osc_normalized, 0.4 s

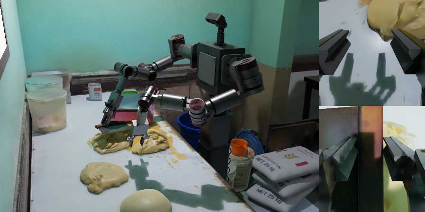R 631 -139 135, 48 12 -87, 26 -97 1, 32. L 505 108 88, -1 -50 -87, -100 1 0, 50. Camera 943 1674 907, -32 -88 -34, -94 35 0

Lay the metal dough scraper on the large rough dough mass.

[0.053, 0.026, -0.157, -0.001, 0.000, 0.004, 1.00, 0.000, 0.000, 0.000, 0.000, 0.000, 0.000, -0.20]
